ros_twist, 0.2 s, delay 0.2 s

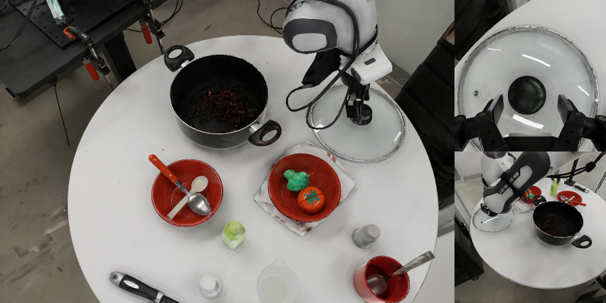R 795 250 61, 37 11 -92, 30 -95 0, 74. Camera 878 -336 774, -32 34 -89, 74 68 -1

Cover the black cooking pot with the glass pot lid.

twist: {linear: {x: -0.002, y: 0.000, z: -0.005}, angular: {x: 0.00, y: 0.00, z: 0.00}}
gripper: {position: 0.073}
